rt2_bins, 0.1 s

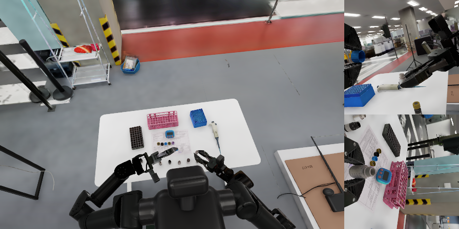R 365 -129 129, 74 62 -24, 62 -78 -11, 21. L 358 10 250, 39 -90 -20, 14 27 -95, 20. Camera -100 46 1366, 54 -3 -84, -10 -99 -3

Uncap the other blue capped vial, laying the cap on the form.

0 129 122 123 125 129 122 234 128 128 127 120 147 133 235
